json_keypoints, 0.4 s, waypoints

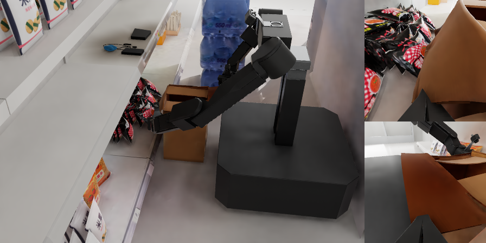R 197 -286 319, 24 95 -18, 97 -24 -2, 0. L 521 -56 253, 28 -89 -35, -96 -30 0, 0. Camera 155 1563 1371, 12 -82 -56, -99 -14 0
{"right": {"points": [168.8, -400.0, 340.8, 187.4, -283.1, 318.8, 206.8, -288.0, 318.5]}, "left": {"points": [488.3, 51.4, 296.0, 511.8, -58.7, 253.5, 530.9, -52.8, 253.5]}}

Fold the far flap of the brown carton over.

{"right": {"points": [193.1, -394.4, 402.9, 210.1, -278.4, 375.4, 229.5, -283.0, 375.2]}, "left": {"points": [516.9, 45.3, 322.7, 540.7, -66.7, 285.5, 559.9, -60.9, 285.6]}}
